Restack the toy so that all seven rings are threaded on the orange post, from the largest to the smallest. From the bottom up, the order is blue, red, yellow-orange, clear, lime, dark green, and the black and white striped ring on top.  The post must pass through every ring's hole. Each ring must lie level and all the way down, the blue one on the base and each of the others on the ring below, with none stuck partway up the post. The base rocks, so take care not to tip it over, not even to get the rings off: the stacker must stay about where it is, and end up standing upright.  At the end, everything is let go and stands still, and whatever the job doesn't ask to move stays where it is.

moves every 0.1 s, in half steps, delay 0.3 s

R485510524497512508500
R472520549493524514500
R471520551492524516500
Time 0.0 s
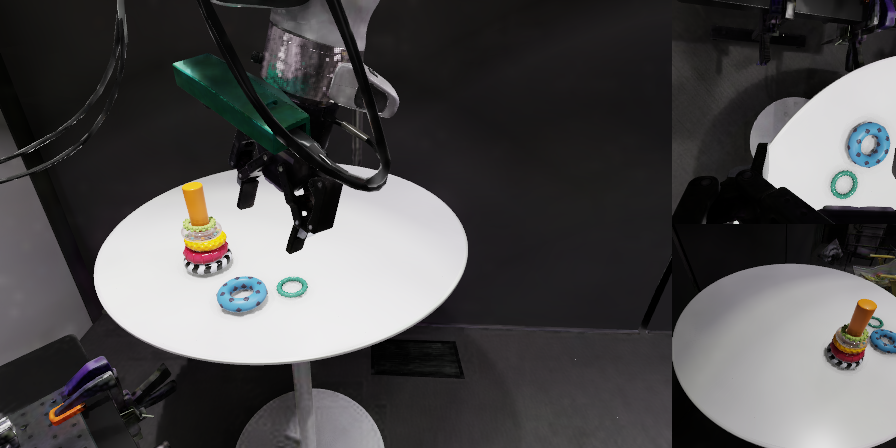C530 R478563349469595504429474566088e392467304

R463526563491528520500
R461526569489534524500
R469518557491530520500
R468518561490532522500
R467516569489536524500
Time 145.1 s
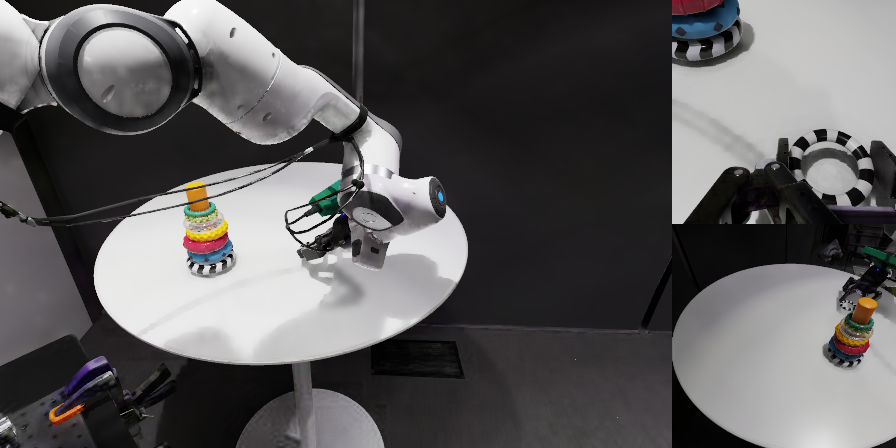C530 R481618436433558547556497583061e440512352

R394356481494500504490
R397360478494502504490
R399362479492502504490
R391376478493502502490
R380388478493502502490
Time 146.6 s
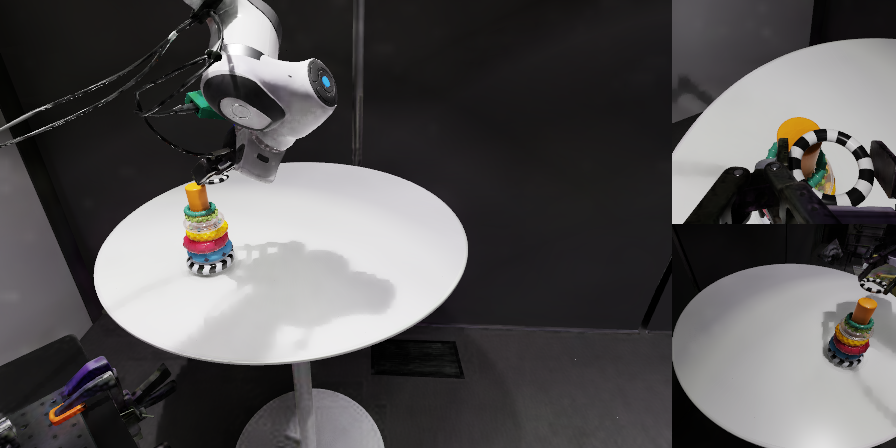C530 R433579432432558545555500583061e407474332

R477488511
R479488512
R479488512
R479490512
R483488511
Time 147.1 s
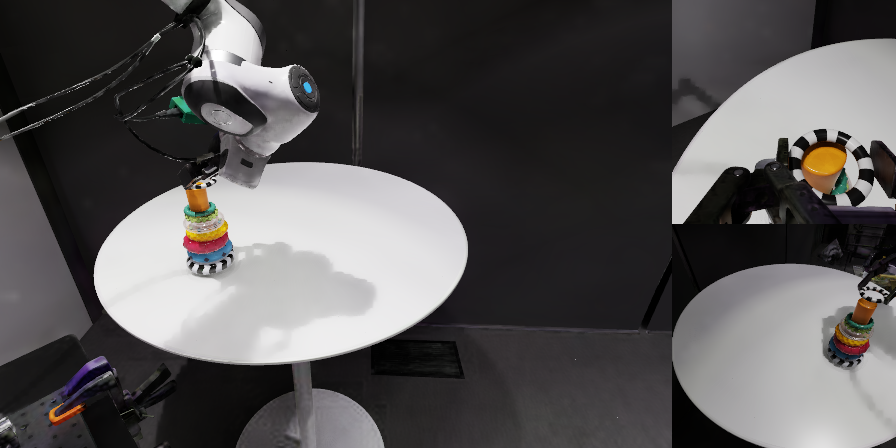C530 R428580431432558545556501583061e404473331

R489486513
R495484513
R497482514
R497482514
R497482514
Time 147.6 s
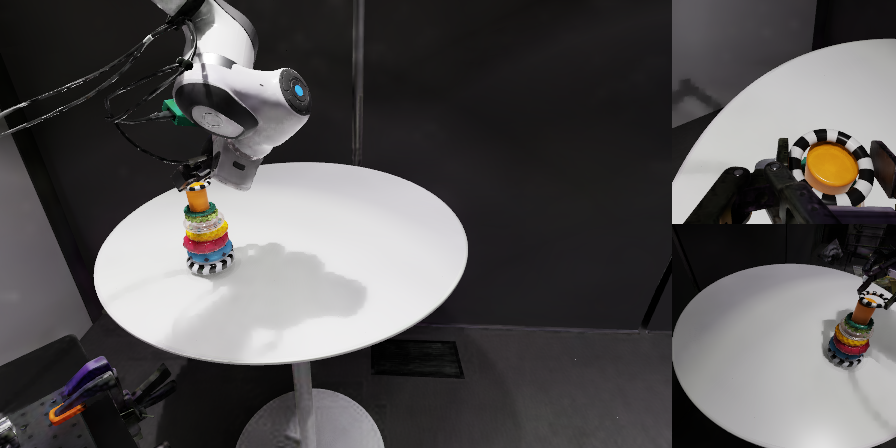C530 R425581431432558545556501583061e403473330

R498484512
R501488509
R504494506
R506498502
R506500502
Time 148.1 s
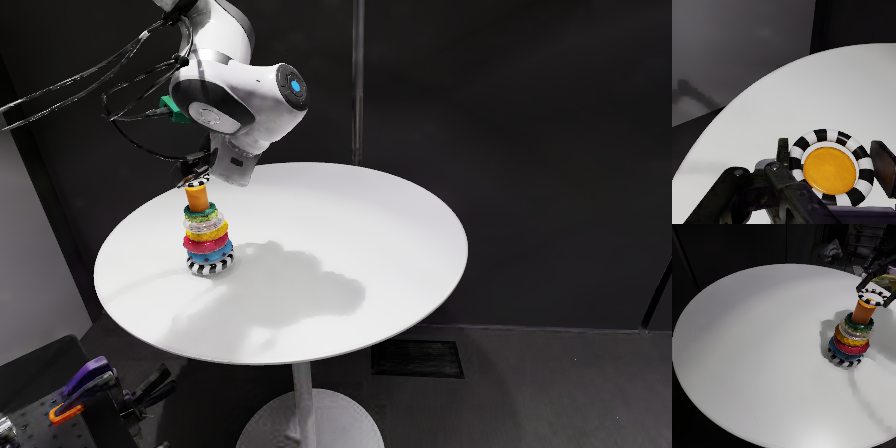C530 R424579432433558546556499583061e403472329

R504500501
hold
hold
hold
R499506504
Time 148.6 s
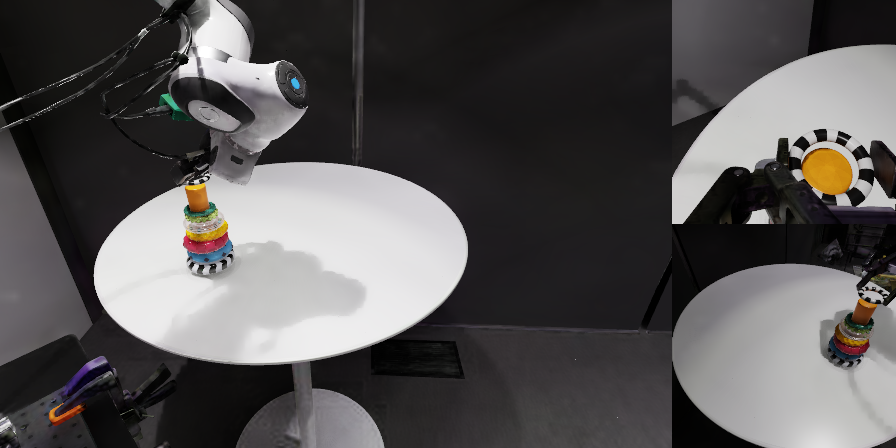C530 R425579432433558546556499583061e403472329

R496512505
R496514505
R496514505
R499514504
R501512503
R503510503
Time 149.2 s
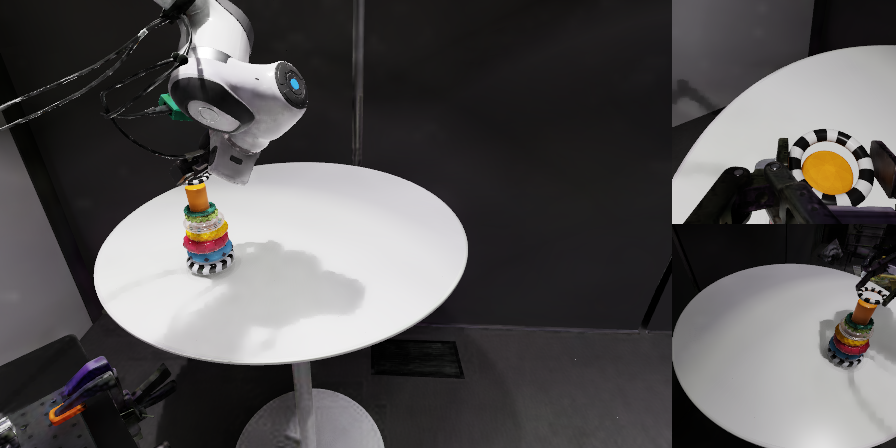C530 R424579433433558546556500583061e403472329

R503508503
R503508503
R501508503
R501506503
R501504503
hold
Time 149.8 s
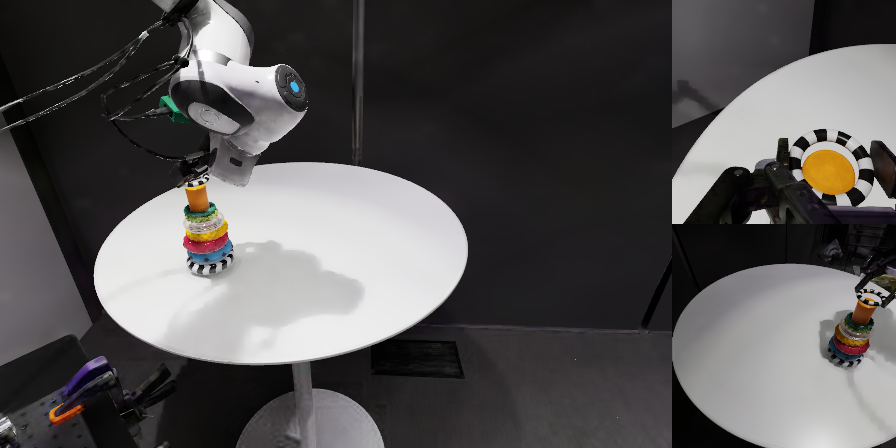C530 R424580433433558546556500583061e403473330

hold
hold
hold
hold
R496516501
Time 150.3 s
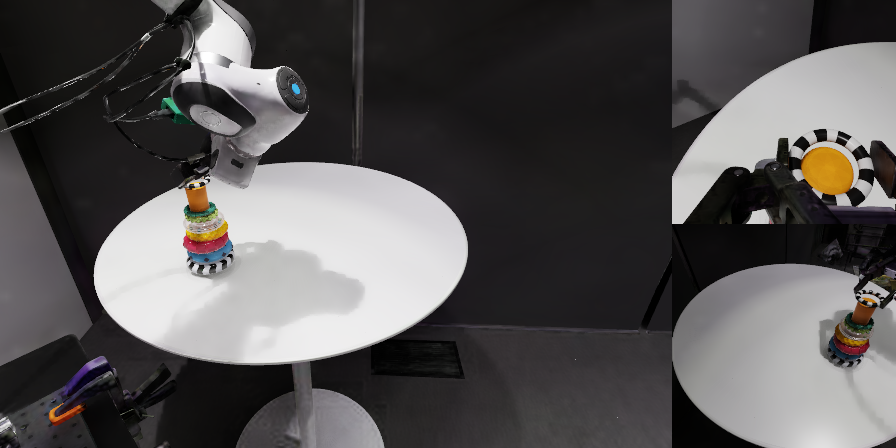C530 R425581433433558546556500583061e404473331

R496532501
R496544499
R496548499
R499542497
R499528497
R499520497
R501516498
R501518498
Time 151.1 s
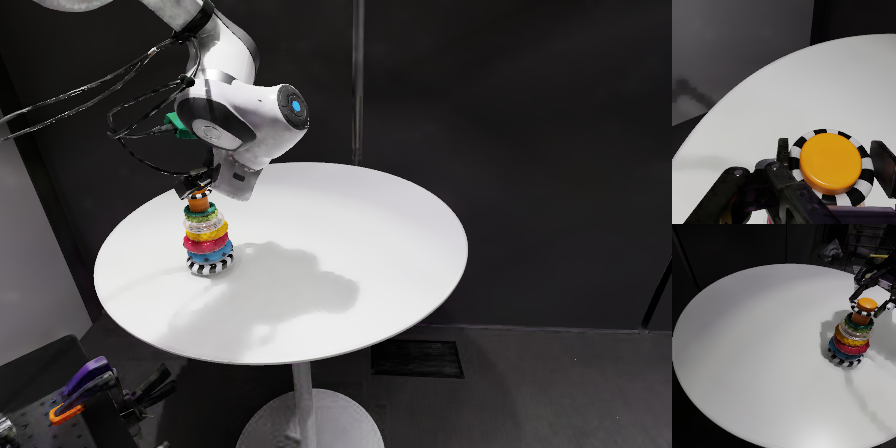C530 R424588433432558546556501583061e406475334

R501520498
R499520497
R501518496
R501512496
R501506498
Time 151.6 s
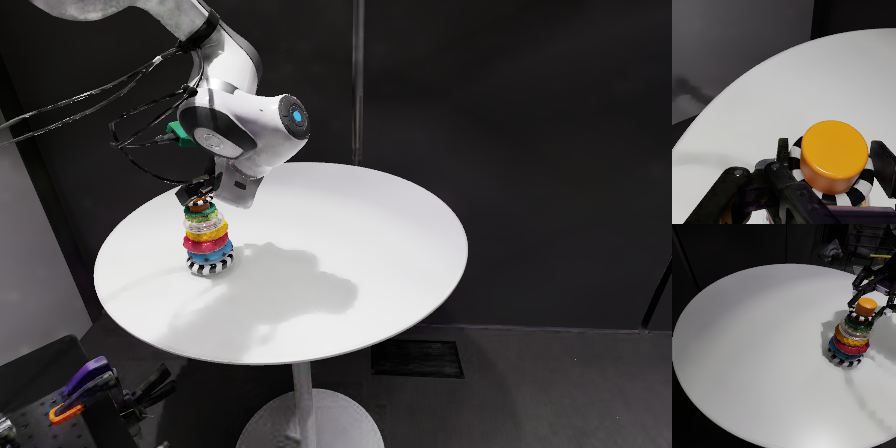C530 R424591433433558546556501583061e407476335

R501502498502500501527
R501500498502500501527
R501500498502500501526
R501500498500500500516
R501502496500500500506
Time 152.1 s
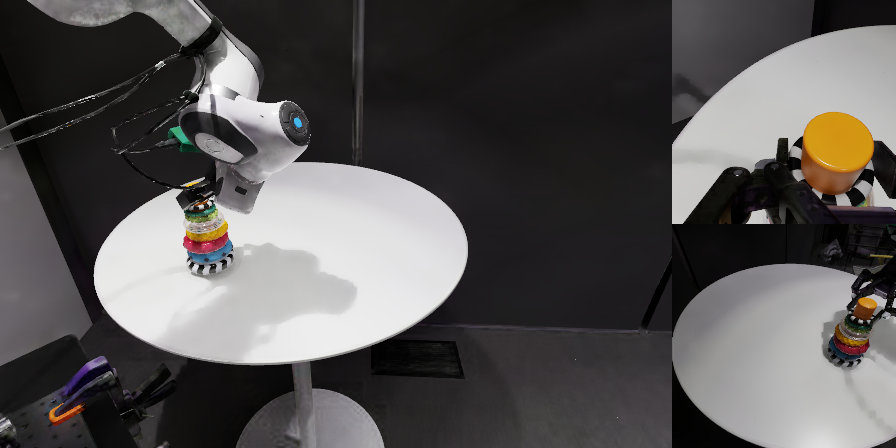C530 R424592433433558546556500583072e408476336

R501500496
R501500496
R501500496
hold
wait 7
R521490482
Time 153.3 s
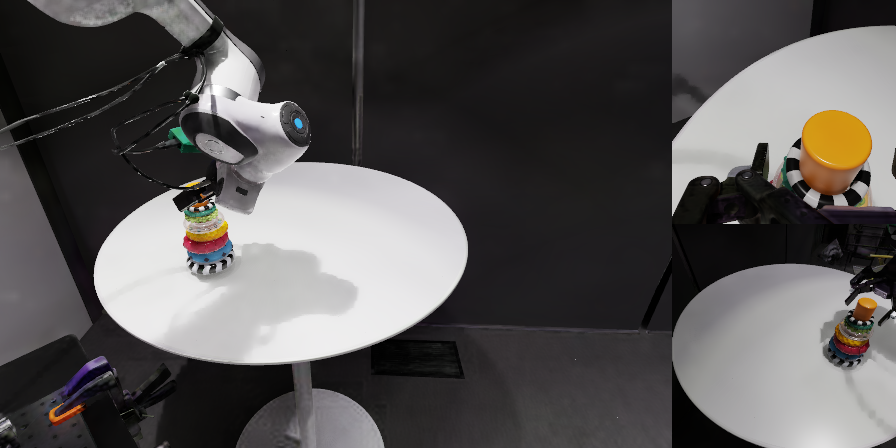C530 R425592433433558546556500583088e408476336

R543480469
R558470457
R548470462
R541466468
R531468473
R526470475
R523474478
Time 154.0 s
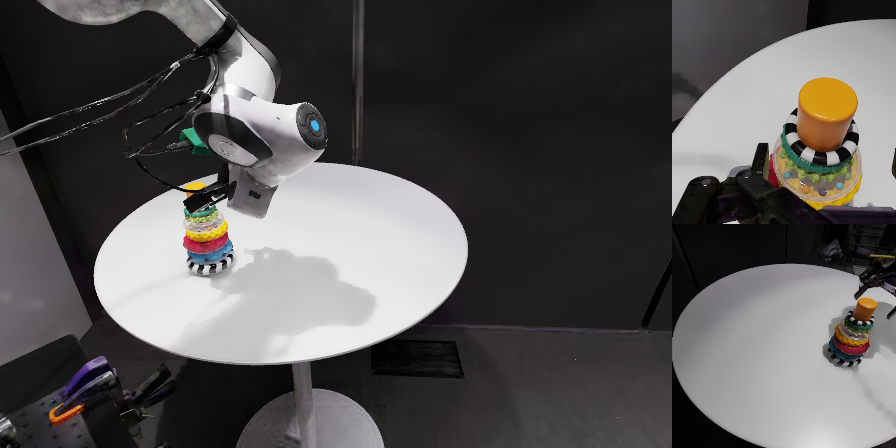C530 R434591428434557548558500581088e409476334

R520476480
R517478483
R514478484
R514478484
R512480483
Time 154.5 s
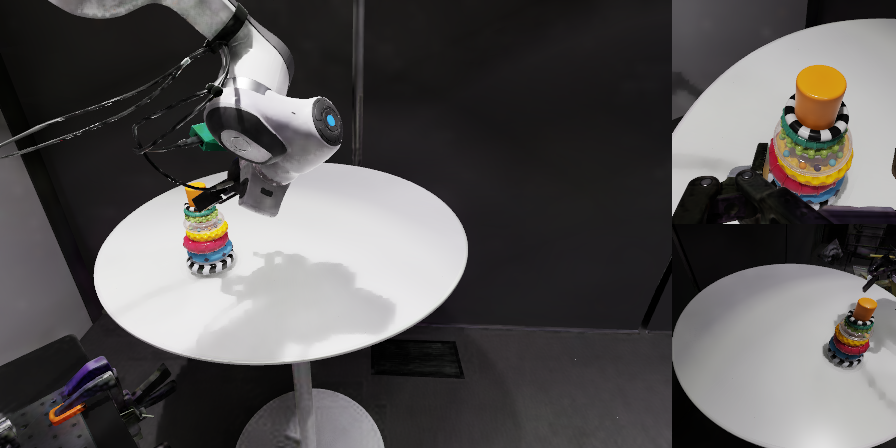C530 R438588424433557548558499581088e410476333

R512480485
R507482487
R503484491
R500484494
R498486493
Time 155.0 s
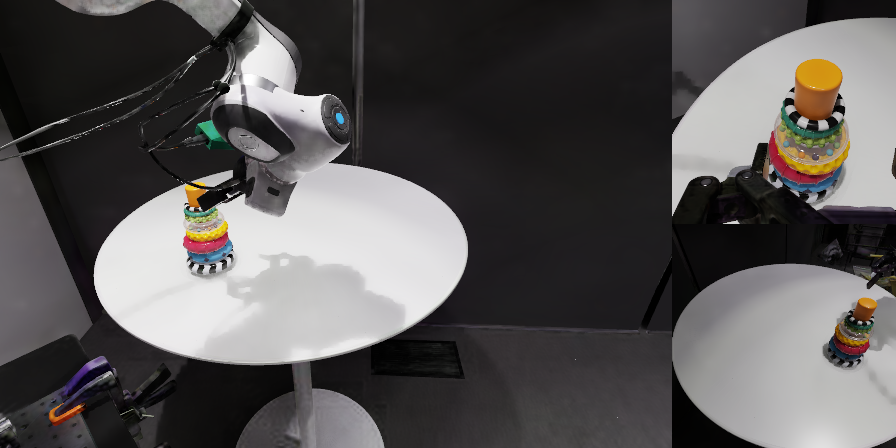C530 R441587423433557548558499581088e411476332

R498486493
R498486493
R499488496
R501490496
R501494498
hold
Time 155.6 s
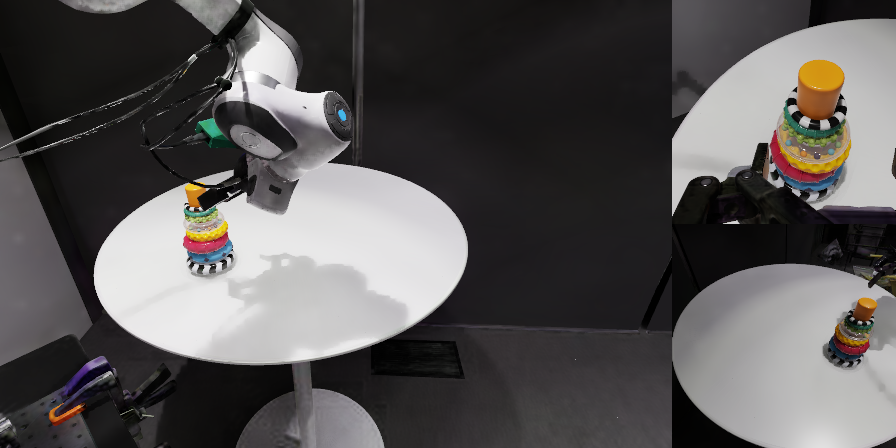C530 R441586422433558546556499583088e411476332

hold
hold
hold
hold
hold
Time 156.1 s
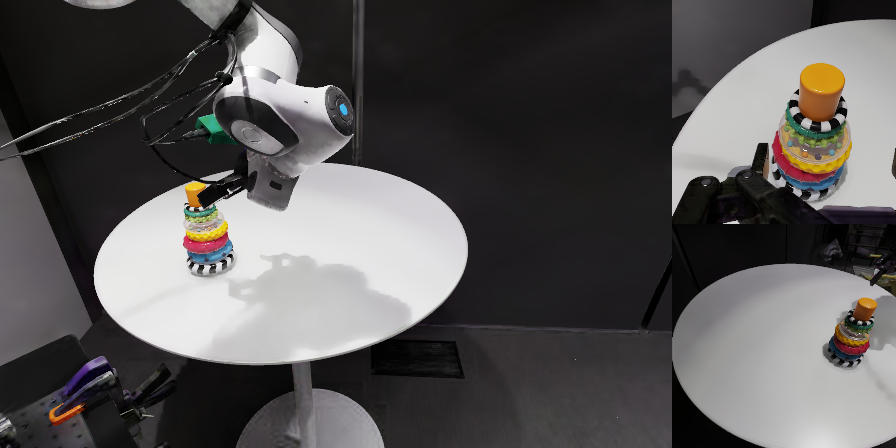C530 R441585421433558546556500583088e410475331

hold
hold
hold
hold
hold
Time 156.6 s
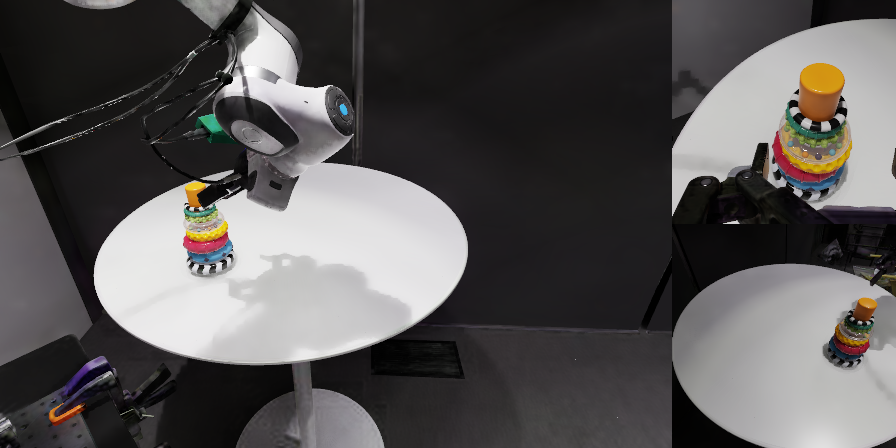C530 R441585421433558546556500583088e410475331

hold
hold
hold
hold
hold
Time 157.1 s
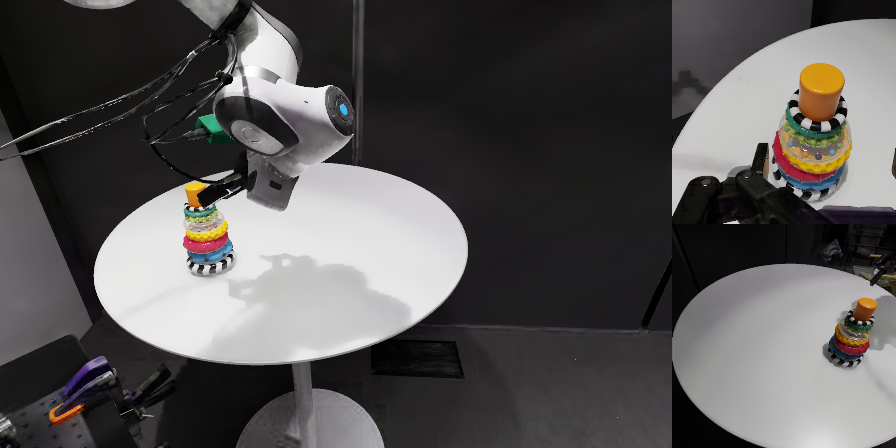C530 R441585421433558546556500583088e410475331

done
